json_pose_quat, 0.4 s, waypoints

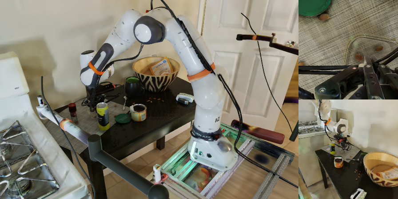R 609 139 37, -2 -1 -100, 23 97 -1, 6. Camera -426 849 859, 57 -63 -52, -74 -67 0
{"arm": {"position": [0.609, 0.139, 0.037], "rotation": [0.010, -0.113, -0.993, 0.006], "gripper": 0.006}}

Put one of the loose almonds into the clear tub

{"arm": {"position": [0.614, 0.139, 0.042], "rotation": [0.001, -0.123, -0.992, 0.001], "gripper": 0.000}}
